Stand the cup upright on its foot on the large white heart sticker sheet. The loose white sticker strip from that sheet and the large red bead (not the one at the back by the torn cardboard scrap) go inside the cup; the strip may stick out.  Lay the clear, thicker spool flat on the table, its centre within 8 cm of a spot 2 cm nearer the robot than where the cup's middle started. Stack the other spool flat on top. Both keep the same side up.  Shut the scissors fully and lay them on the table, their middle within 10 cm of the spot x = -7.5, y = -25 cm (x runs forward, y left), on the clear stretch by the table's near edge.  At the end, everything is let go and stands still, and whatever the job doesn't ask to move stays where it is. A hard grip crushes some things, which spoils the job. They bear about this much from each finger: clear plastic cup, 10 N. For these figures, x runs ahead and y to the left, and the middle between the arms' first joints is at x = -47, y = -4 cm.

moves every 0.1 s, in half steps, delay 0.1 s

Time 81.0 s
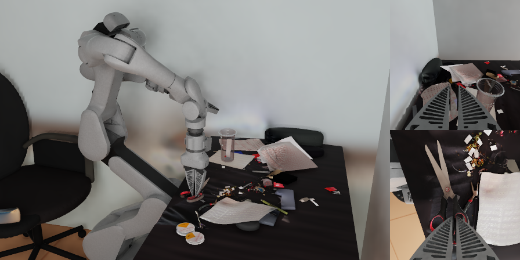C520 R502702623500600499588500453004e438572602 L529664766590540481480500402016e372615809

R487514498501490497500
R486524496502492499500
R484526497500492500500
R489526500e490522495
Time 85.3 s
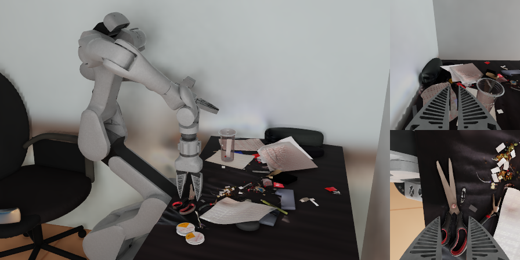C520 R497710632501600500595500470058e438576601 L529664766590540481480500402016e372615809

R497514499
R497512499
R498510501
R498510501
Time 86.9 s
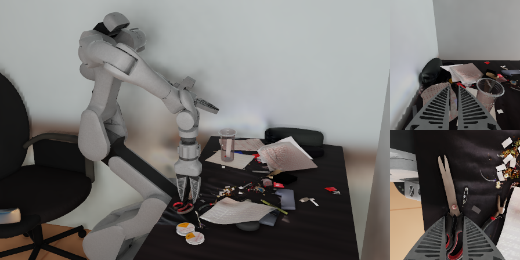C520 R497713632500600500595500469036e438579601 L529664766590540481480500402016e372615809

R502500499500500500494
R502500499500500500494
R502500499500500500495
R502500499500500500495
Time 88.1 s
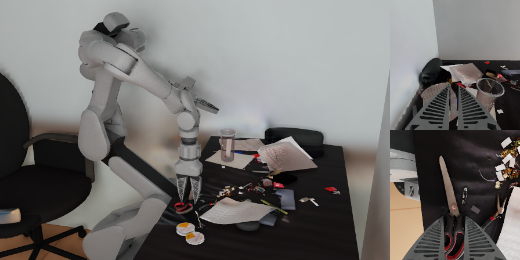C520 R497713632500600500595500469044e438579601 L529664766590540481480500402016e372615809

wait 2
R500492500
R500482500
R499468492
R498460482500498500500
R500462458499494498533
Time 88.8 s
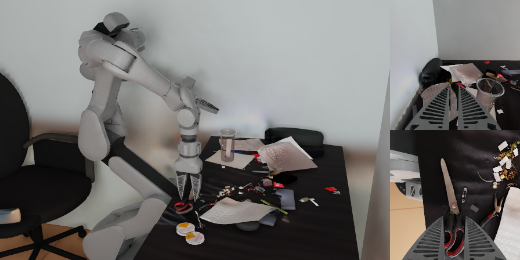C520 R497709631499600500595501470044e436577601 L529664766590540481480500402016e372615809

R503464444499490498533
R504474433499490498518
R506484428501490497500
R504492435502490499500e464506489
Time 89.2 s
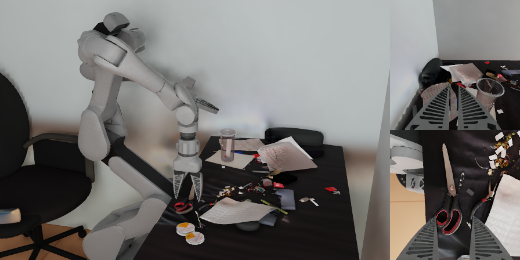C520 R496704619500600500597500477076e430573598 L529664766590540481480500402016e372615809

R504492433500490500500e469510492
R499498430500490500500
R495500432500490500500
R499496432502490499500
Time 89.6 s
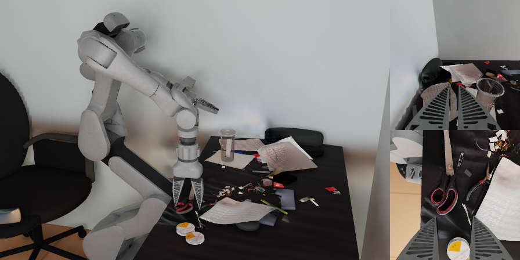C520 R497704605500600499599500484076e425574597 L529664766590540481480500402016e372615809

R499494430502490499500
R498496435500492500500
R497498461
R493502468501494502500
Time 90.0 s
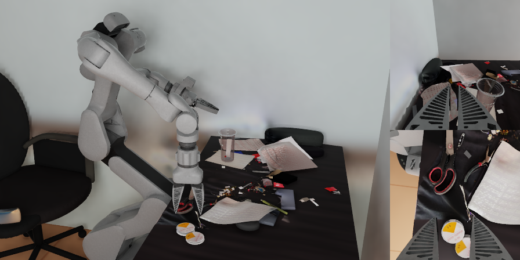C520 R497702593501600500600499491076e422575596 L529664766590540481480500402016e372615809

R492502467501494502500
R494502466500496500500e493516498
R495502474500496500500e493514498
R493504481
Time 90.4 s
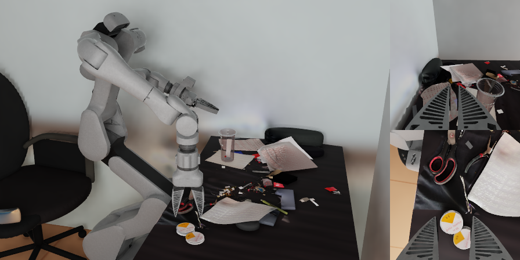C520 R497702586501600500600499494076e422576596 L529664766590540481480500402016e372615809

R495502487501498502500
R499500490
R499500490500496500500
R499500490
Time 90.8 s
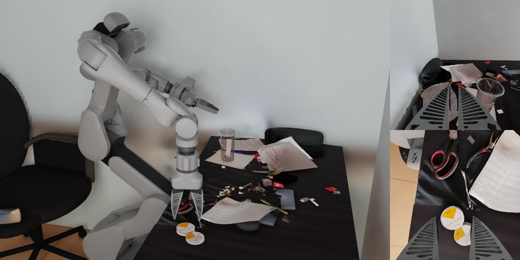C520 R496702583500600500600500496076e422577596 L529664766590540481480500402016e372615809

R499500490
R498502488
R498502494
hold
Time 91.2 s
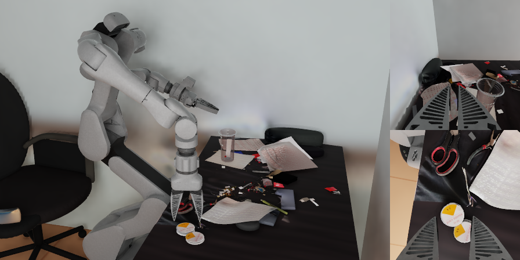C520 R496702581500600500600500496076e422578596 L529664766590540481480500402016e372615809

hold
hold
R501508502
R499516503
R496530501
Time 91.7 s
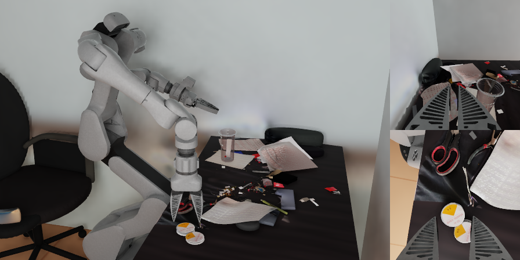C520 R496703581500600500600500497076e422578596 L529664766590540481480500402016e372615809

R496538501
R496540501
R496538501
R497526503
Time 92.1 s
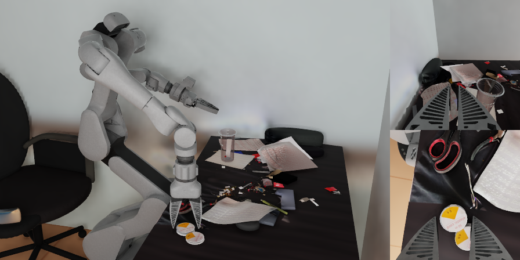C520 R495710581500600500600500497076e423581596 L529664766590540481480500402016e372615809

R499514504
R503504503500498500495
R503500501500498500495
R503500501500500500494
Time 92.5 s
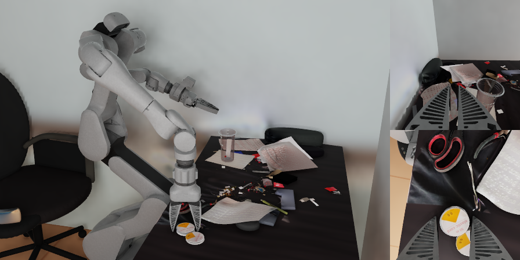C520 R495713581500600500600500497073e424582597 L529664766590540481480500402016e372615809

R502500499500500500494
R500500500500500500495
R501500502500500500494
R501500502500500500494
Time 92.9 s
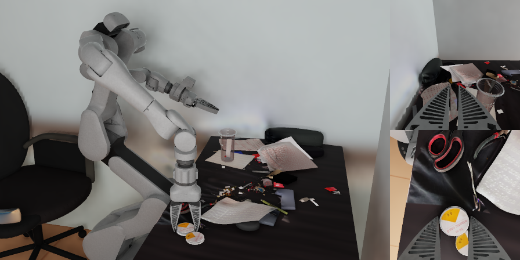C520 R495713581500600500600500498065e424582597 L529664766590540481480500402016e372615809

R500500500500500500494
R500500500500500500495
R500500500500500500495
R499498503500500500507
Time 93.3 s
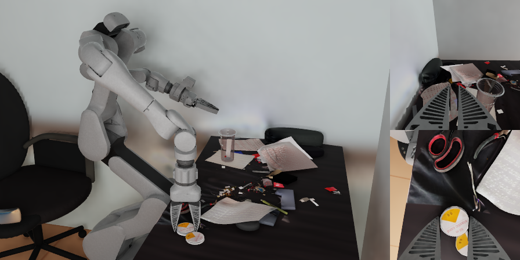C520 R495713581500600500600500498063e424582597 L529664766590540481480500402016e372615809

R499494503
R497492503
R492490503
R492474501
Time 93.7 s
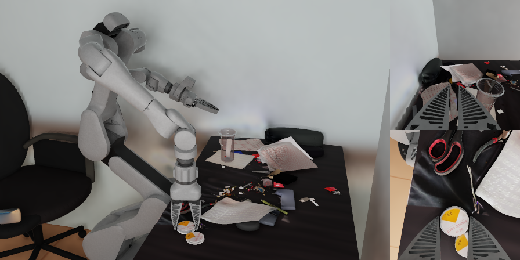C520 R495712583500600500600500498063e423581597 L529664766590540481480500402016e372615809

R495456498
R498456494e475490494
R500462494e477496495
R497480497
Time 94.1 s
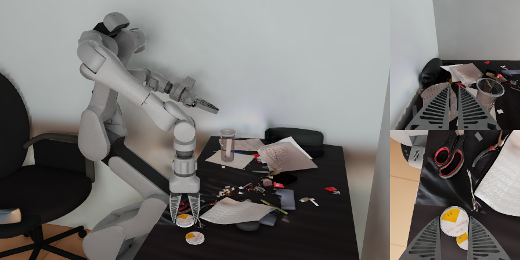C520 R494705584500600500600500498063e420579596 L529664766590540481480500402016e372615809

R501492496
R501498496
R501498496
R500498494
R500498494
R501498496
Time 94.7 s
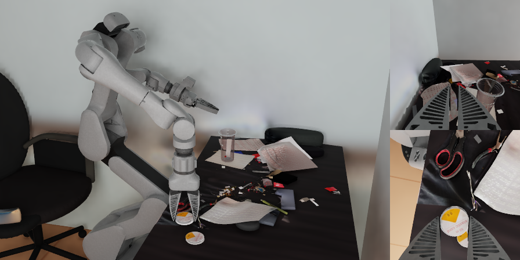C520 R494704584500600500600500498063e419579596 L529664766590540481480500402016e372615809

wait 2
R504498511
R509498525500502500500
R517498549502504499500
R525498570502506499500
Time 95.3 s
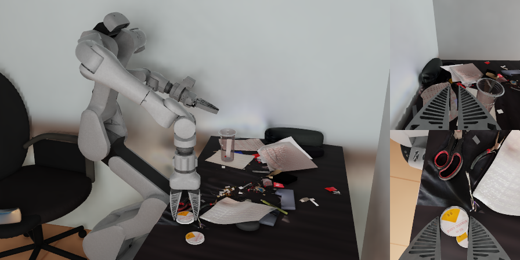C520 R495703586500600499600500497063e420579596 L529664766590540481480500402016e372615809

R520498557
R521498558502504499500
R524498568502506499500
R525498576500506500500
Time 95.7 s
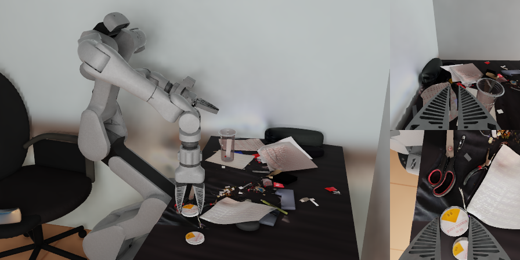C520 R499702597500600500600500493063e423578596 L529664766590540481480500402016e372615809

R513502555e517510505
R511504555503502501500e517514505
R506508564501506502500
R513506578501506502500
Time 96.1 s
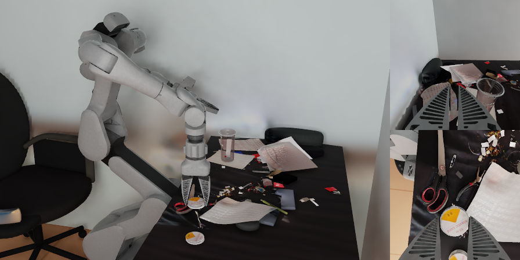C520 R504701608501600499599499489063e428578598 L529664766590540481480500402016e372615809

R511504555
R511506555503502501500
R516504569503506501500
R517504577
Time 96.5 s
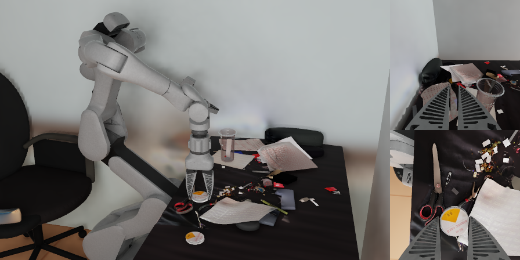C520 R508701620501600500599499486063e434578600 L529664766590540481480500402016e372615809

R508506552501502502500e528518513
R509508554501504502500e529522515
R507512563501506504500
R513512578501504504500
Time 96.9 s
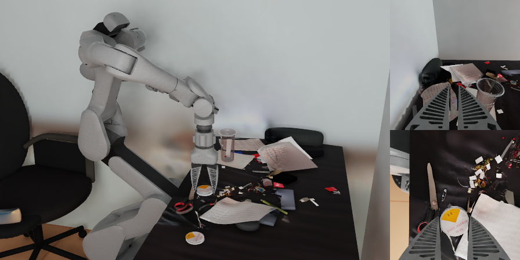C520 R512700631501600500598499482063e441581603 L529664766590540481480500402016e372615809

R508510552
R508512552501504502500
R514512565500506500500
R516514575501506502500
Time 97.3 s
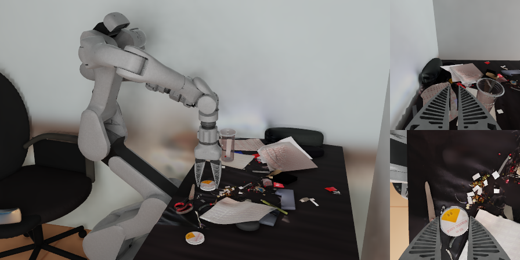C520 R516701642501600500598499479063e449583608 L529664766590540481480500402017e372615809

R505514551
R508514552501504502500e527530529
R514514565501506502500e534536537
R513520572501506502500
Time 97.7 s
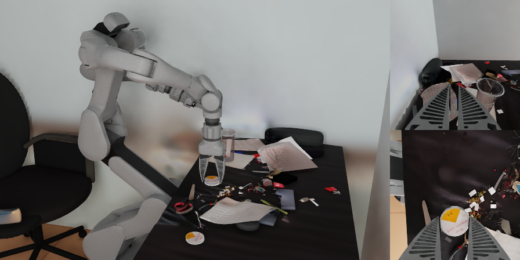C520 R521702654501600500597499475063e456587614 L529664766590540481480500402017e372615809

R503516552
R506514553501502502500
R514512565501506502500
R517514577501506502500
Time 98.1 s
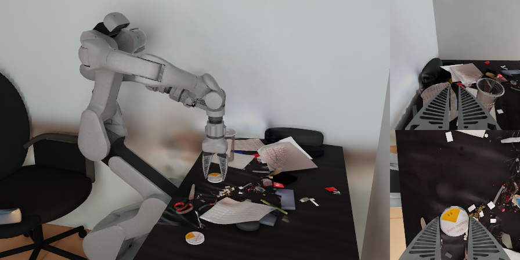C520 R524703664501600500596499472063e462591622 L529664766590540481480500402017e372615809

R506514553
R505518549501502502500
R508520552501504502500
R507520555
